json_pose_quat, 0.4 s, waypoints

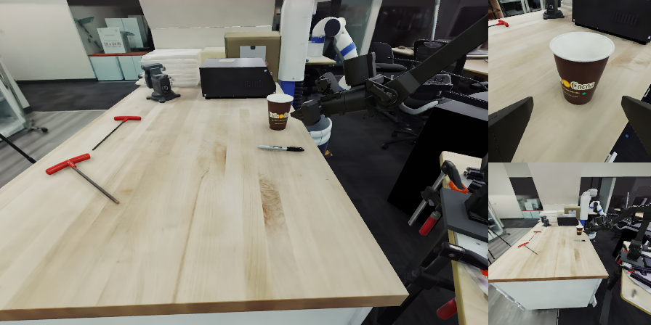R 461 -93 89, 90 -17 -39, -19 -98 0, 86. Camera 255 547 334, 46 -69 -56, -84 -55 -1
{"arm": {"position": [0.461, -0.093, 0.089], "rotation": [0.051, 0.830, -0.081, 0.549], "gripper": 0.086}}

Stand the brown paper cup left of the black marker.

{"arm": {"position": [0.469, -0.096, 0.076], "rotation": [0.055, 0.820, -0.081, 0.564]}}
